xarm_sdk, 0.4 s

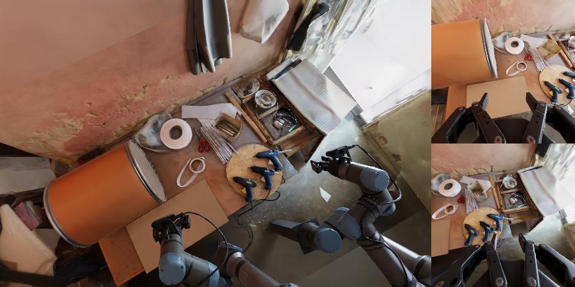R 383 -350 413, 46 1 -89, 1 -100 -1, 55. L 369 368 440, 48 3 -88, 3 -100 -1, 87. Camera 345 183 1400, 27 -10 -96, -34 -94 0
right.set_servo_cartesian([382.8, -350.0, 413.2, -179.5, -27.4, 0.3])
right.set_gripper_position(533)
left.set_servo_cartesian([368.6, 368.2, 439.8, -179.1, -28.8, 1.1])
left.set_gripper_position(846)

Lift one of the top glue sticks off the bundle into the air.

right.set_servo_cartesian([440.8, -281.0, 347.7, -180.5, -21.3, 5.0])
right.set_gripper_position(188)
